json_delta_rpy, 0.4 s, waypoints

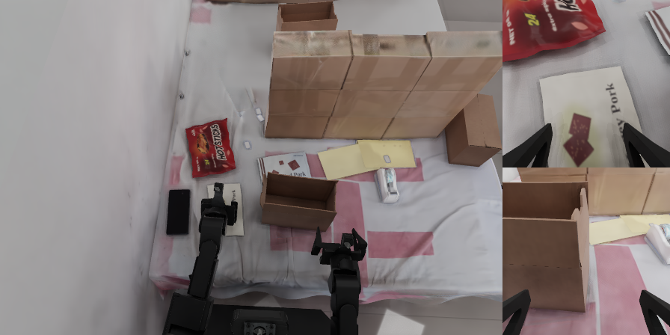R 372 -221 135, 94 2 -34, 1 -100 -2, 99. L 478 125 45, 70 -4 -71, -5 -100 1, 65. Camera 69 13 1188, 43 2 -90, 5 -100 0

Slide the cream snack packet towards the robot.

{"left": {"position": {"x": 0.0, "y": 1.3, "z": -5.4}, "rotation": {"roll": 0.4, "pitch": 0.2, "yaw": -0.2}}}
